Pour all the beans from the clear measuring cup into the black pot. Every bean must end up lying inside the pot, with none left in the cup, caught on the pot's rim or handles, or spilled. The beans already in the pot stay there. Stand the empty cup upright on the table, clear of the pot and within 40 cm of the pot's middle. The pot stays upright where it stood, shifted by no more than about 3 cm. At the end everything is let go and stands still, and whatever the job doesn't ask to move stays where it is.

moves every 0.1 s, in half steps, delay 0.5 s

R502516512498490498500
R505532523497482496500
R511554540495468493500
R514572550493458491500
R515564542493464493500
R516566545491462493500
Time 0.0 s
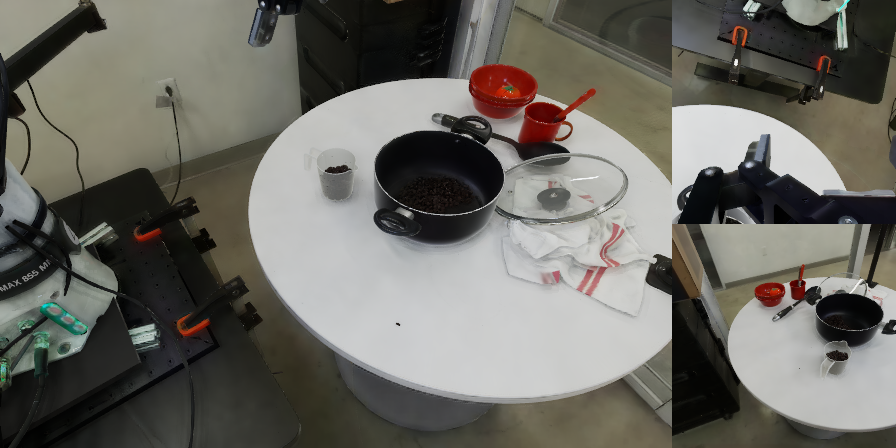C548 R469550367458591493428472564088e394461319

R520568545493458491500
R517556539495464491500
R517560543493462491500
R518564547493460491500
R517556541495464491500
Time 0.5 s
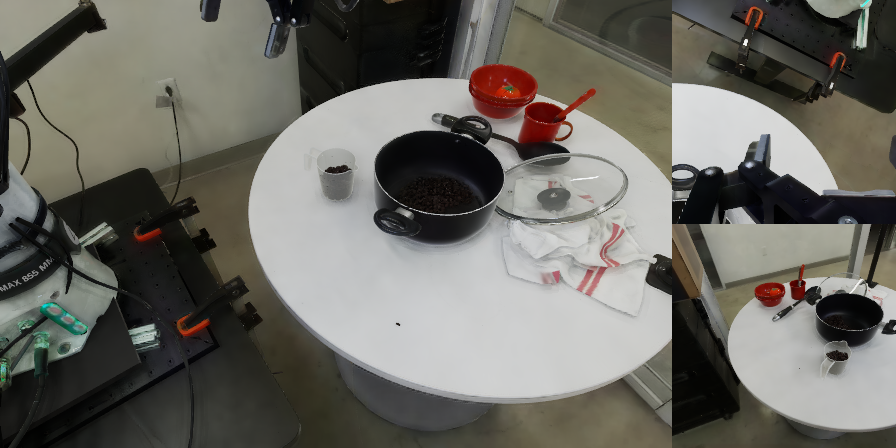C548 R470560375464592483416477550088e399460323

R518562547495462491500
R520566549493458491500
R519556543495464493500
R518560549493462493500
R521564553493458491500
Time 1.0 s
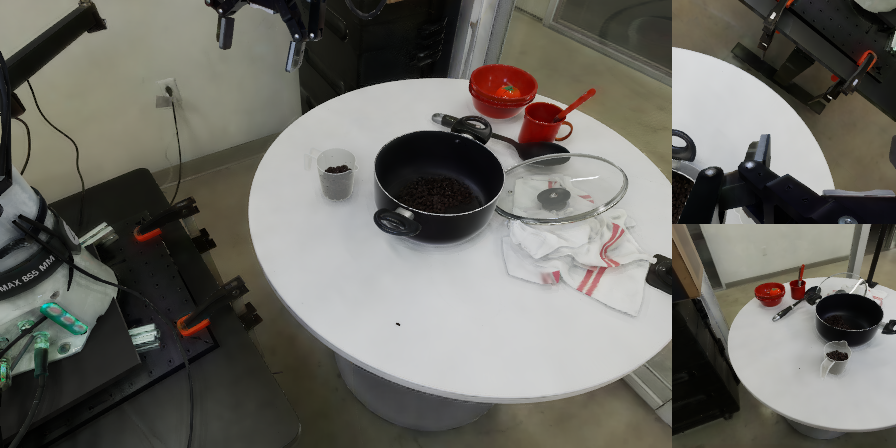C548 R472572384474592472406483530088e406460331

R522552549495464493500
R523556555495462493500
R526560560495460493500
R525552552495464493500
R523558555493462493500
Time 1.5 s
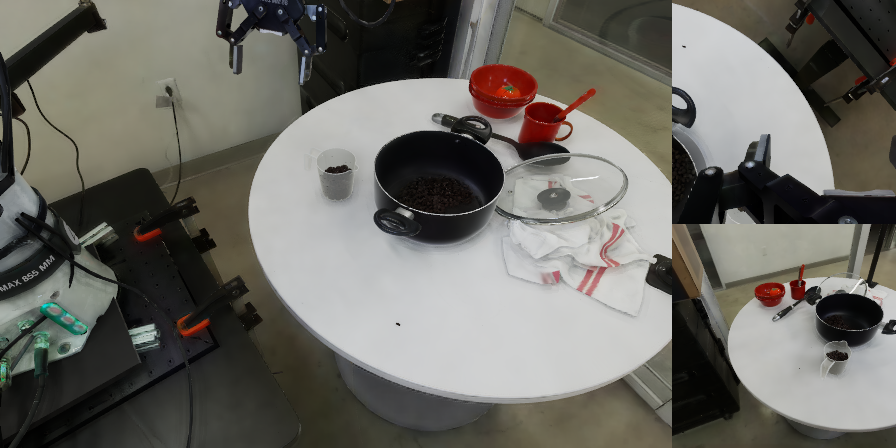C548 R474583392486592464401488508088e412461340

R524564560493458491500
R523554553495464493500
R523560557495462493500
R524564562495460493500
R523554553495464493500
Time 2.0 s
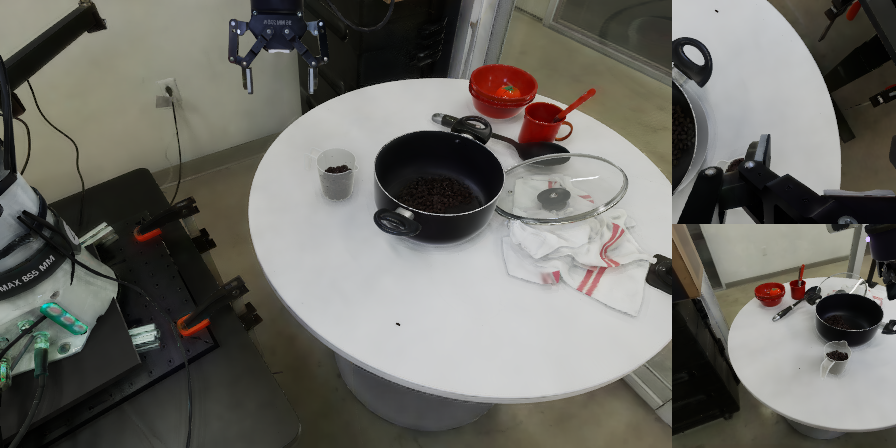C548 R476594400499591459401492486088e418464349

R521560557495462493500
R520566559493460493500
R520554551495466493500
R517562555495464493500
R521568557495460491500
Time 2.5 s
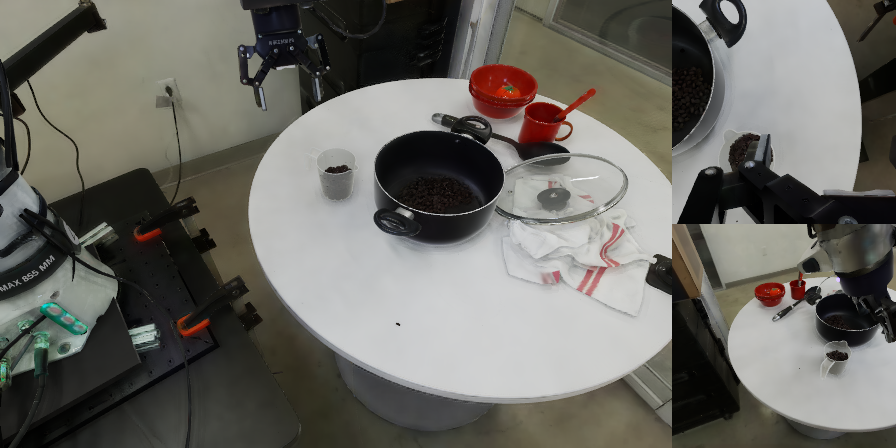C548 R478605409514589457407496463088e423468359

R518556549497466494500
R516560548495468493500
R518558547497470492500
R518556545497470492500
R516542534499478494500
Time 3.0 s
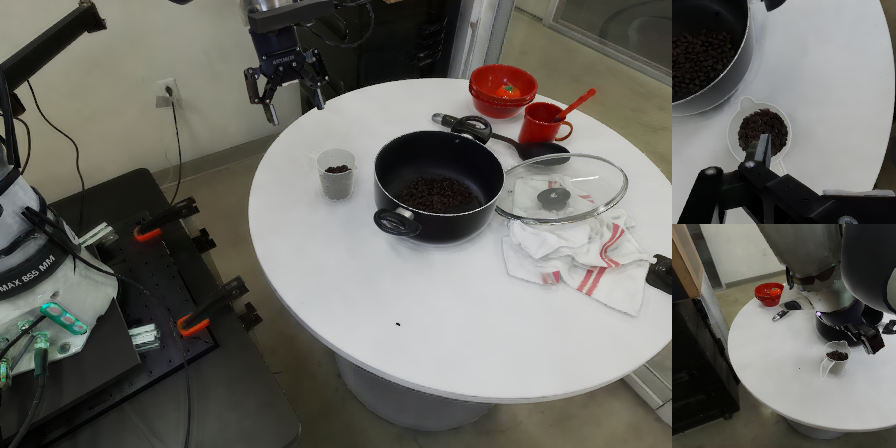C548 R481616417528587459419498442088e427474368

R514536530499482494500
R516530528501484494500
R517528526501484492500
R513526522501488494500
R512524520501490494500
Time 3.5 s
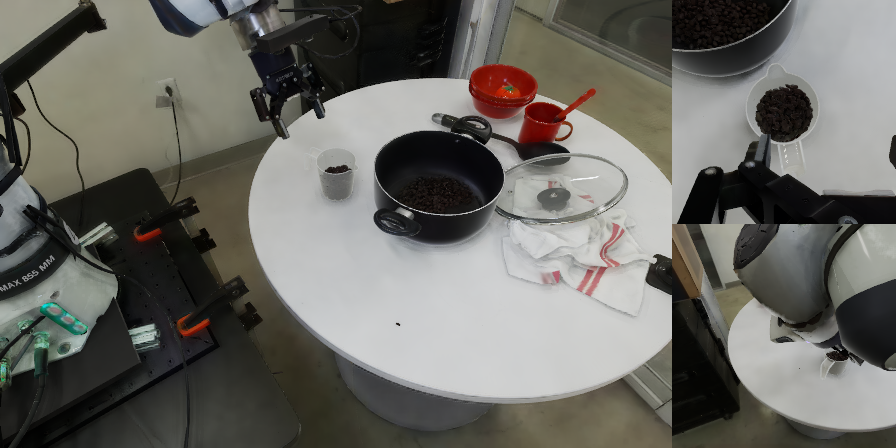C548 R481626423538585462432498427088e430480376

R511522522501490494500
R511520522501490494500
R512520520503490494500
R510516517503492494500
R510510515503496496500
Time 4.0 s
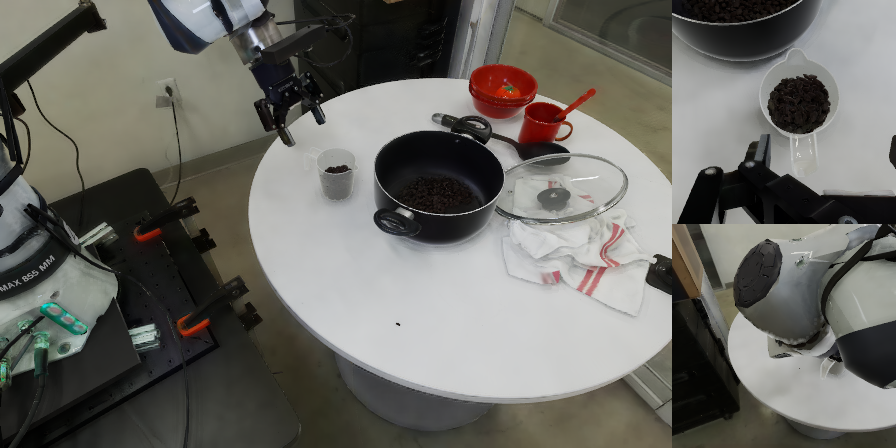C548 R482631426543583465440497420088e431483380

R508506513
R510502513
R509500511
R509500509
R507502507
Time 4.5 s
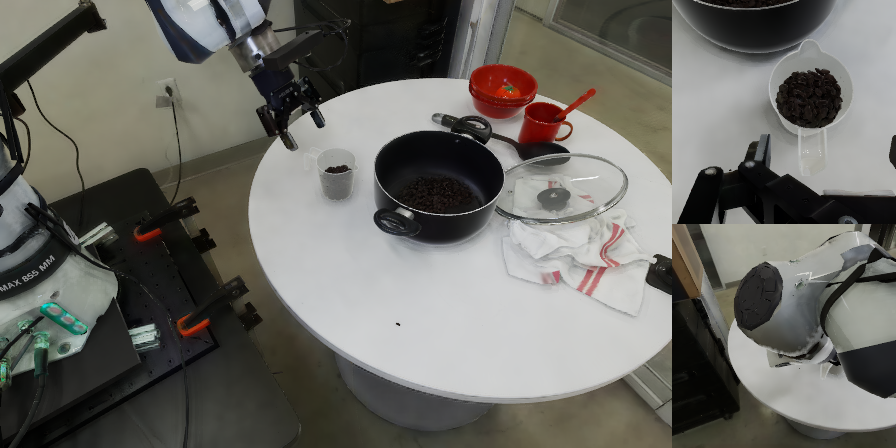C548 R483634427546582467444497417088e431486382

R503502504
hold
hold
hold
hold
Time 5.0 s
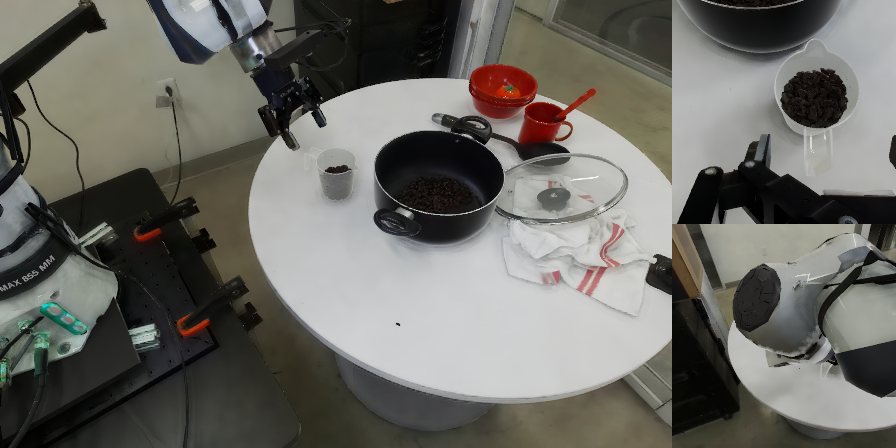C548 R484634429547582467445499417088e431486383

hold
R498520498
R498534498
R496546497
R498538500
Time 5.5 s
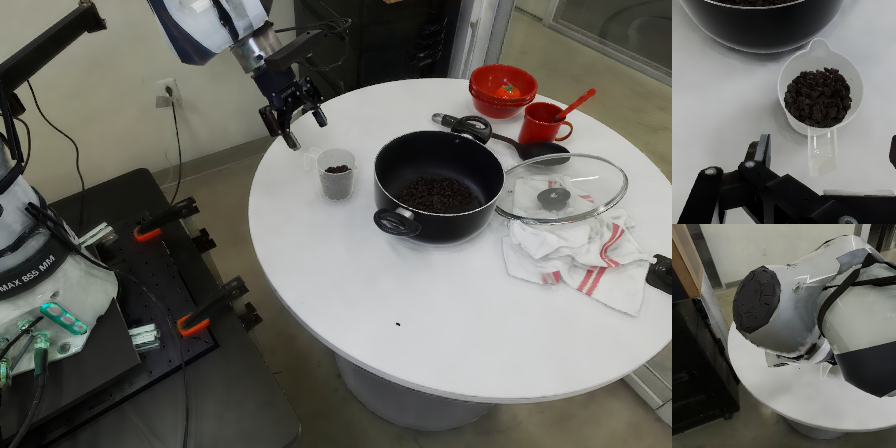C548 R484635429547582468444499417088e431487384

R500534502
R501528504
R502524502
R500524502
R500522502
R500522502
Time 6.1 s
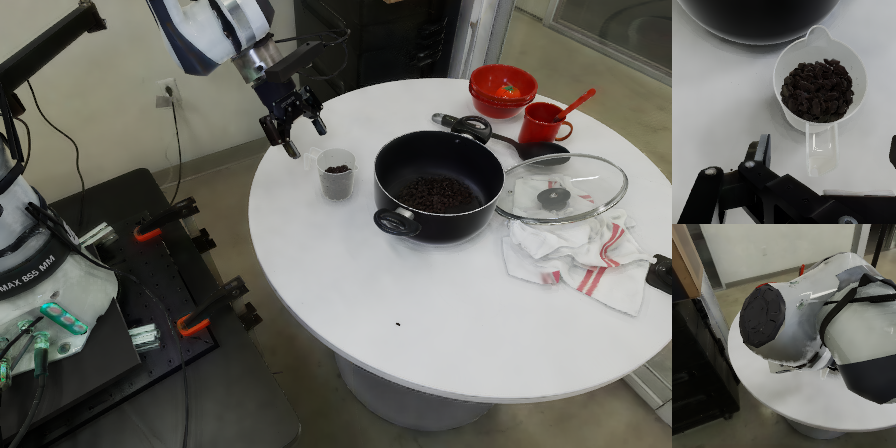C548 R483641428547582468444499417088e432490386

R500522502
R500516502
R500510502
R502504502
hold
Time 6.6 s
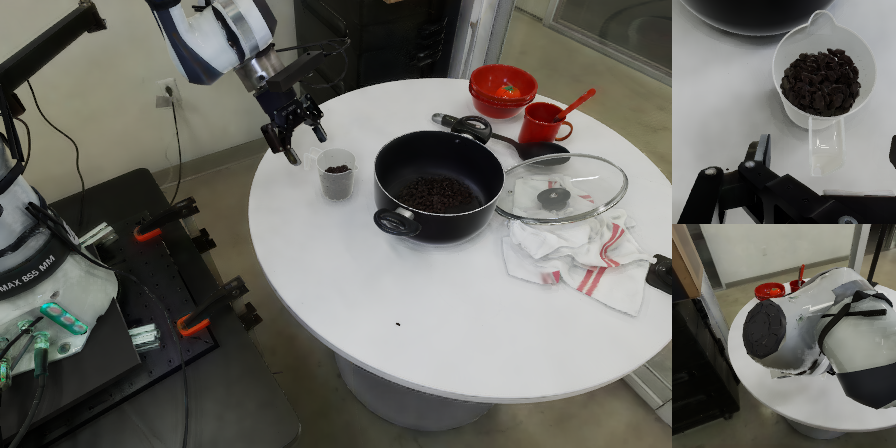C548 R483645428547582468444499417088e433493388

hold
hold
hold
hold
R498500498500498500460
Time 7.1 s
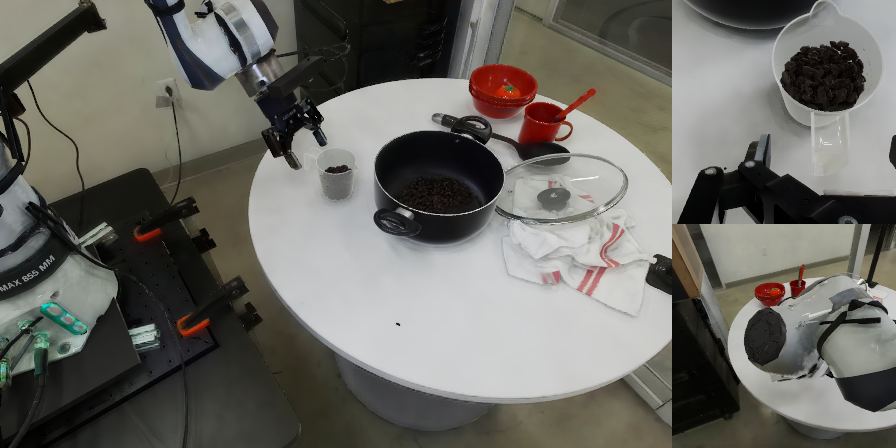C548 R483647429547582468444499417088e434494389

R498500498500498500460
R498500498500500500460
R498500498500500500460
R498500498500500500460
R498500498500500500460
R498500498500500500460
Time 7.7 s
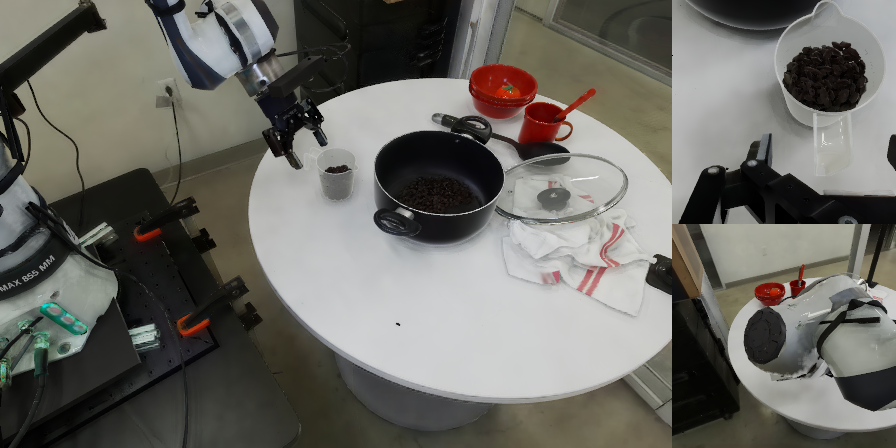C548 R484647429548582468445499416076e434494389

R498500498500500500464
R498500498500500500474
R498500498500500500475
R498500498500500500475
R498500498500500500475
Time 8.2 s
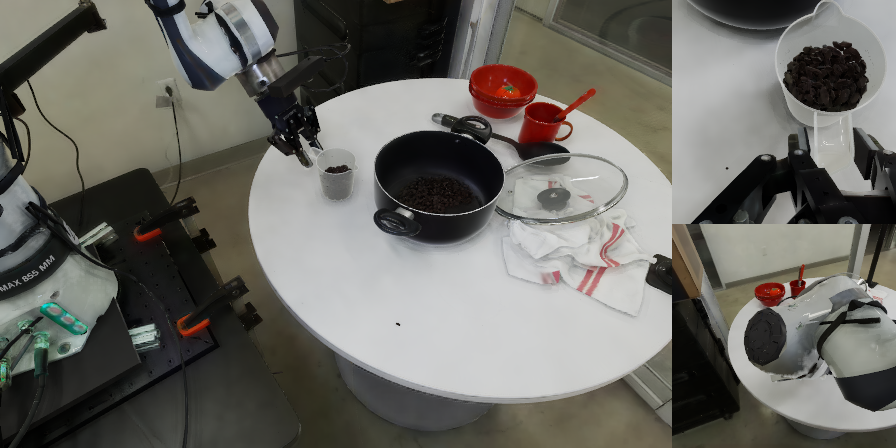C548 R484647429548582468445499417027e434494389

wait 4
R496470497502500502490
R494442499503500504490
R492396499509500511490
R490352499514502520490
R493324495518502529490
R495356489515500524490
R498354484517498526490
R501358480520498533490
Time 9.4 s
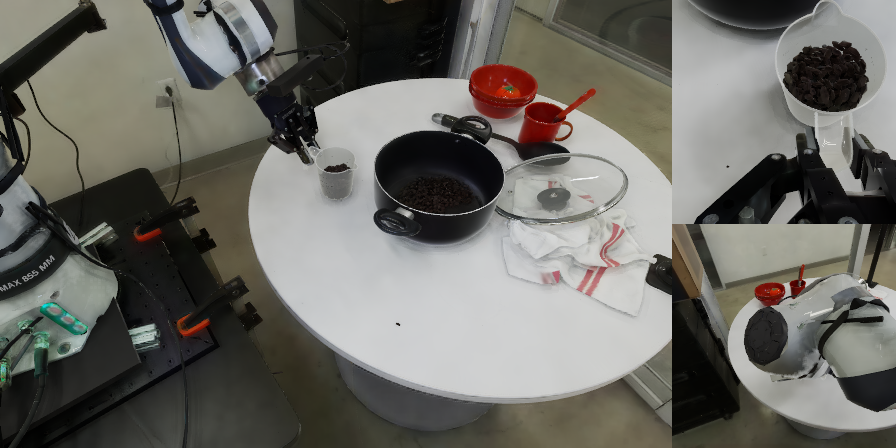C548 R483644430547583470445501416026e433491386

R506346483525498540490
R539342477529498542490
R564346472531496540490
R579390468528494536490
R583432470524494531490
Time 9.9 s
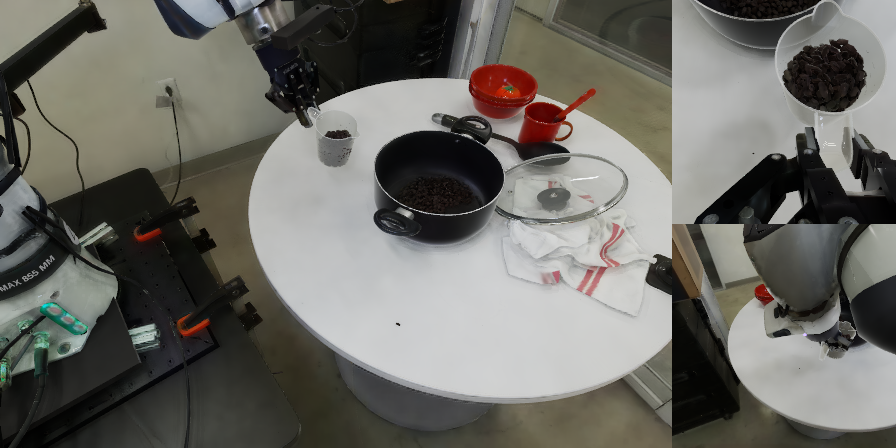C548 R484620430534592478443502418026e429476369

R576466478518494529490
R555484493513494524490
R550496505513494522490
R545504512511492522490
R543508514512492520490
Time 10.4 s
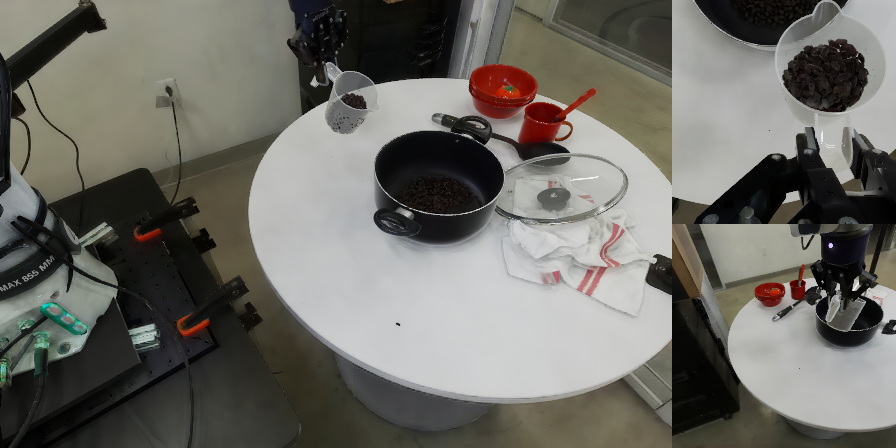C548 R496597425512599496440504420026e426467354

R541508513512494520490
R534504515510494517490
R528500516510494515490
R522498517508494513490
R520496519508494513490
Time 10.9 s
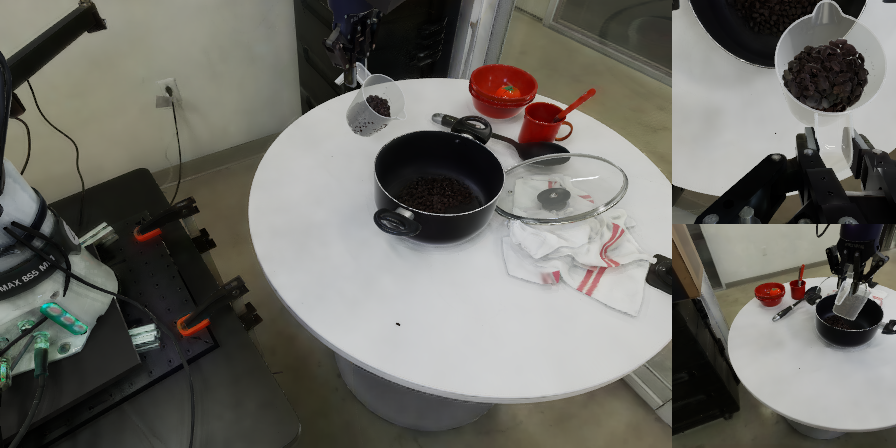C548 R506597421502600503440503420026e431468352

R518494518508494513490
R518494518510494513490
R516492518509494511490
R510492517509494509490
R503490521507494509490
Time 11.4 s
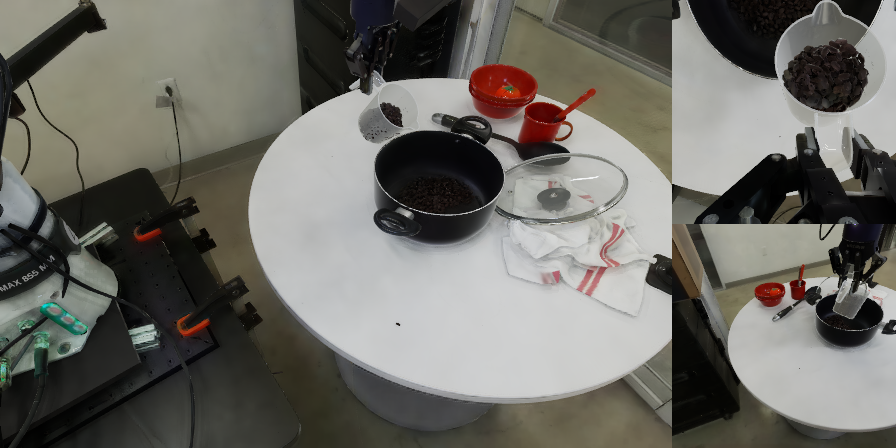C548 R512600420497600506440503420026e436471353

R499488520507494509490
R499488522507494509490
R499486520507494509490
R502488516505494507490
R503494510503496504490
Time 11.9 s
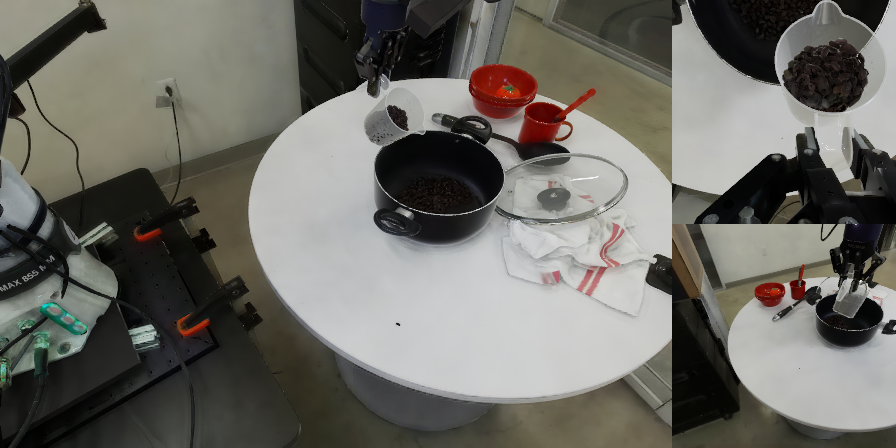C548 R514601419495600507440503420026e438472353

R501498504
R500502502
hold
hold
hold
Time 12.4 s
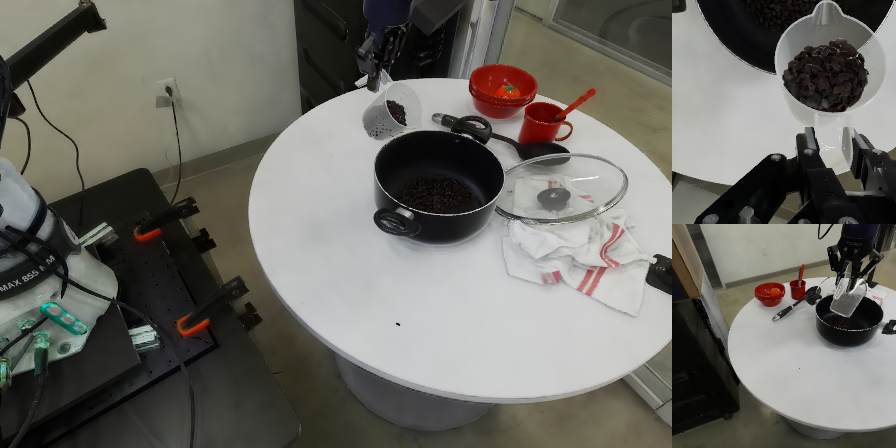C548 R514599422491599510441503419026e439472353

hold
hold
R504500497505500507490
R508502497510502513490
R517504494521502527490
